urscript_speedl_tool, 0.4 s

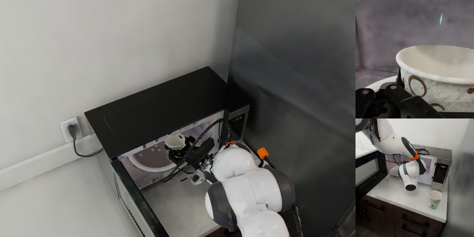R -29 1085 927, -75 -3 66, 66 2 75, 77. Camera 1253, 0 71 70, 100 0 0

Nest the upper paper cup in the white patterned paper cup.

speedl(in_tool([0.017, 0.018, -0.124, 0.00, 0.00, 0.00]), a=5)
rq_move(33)
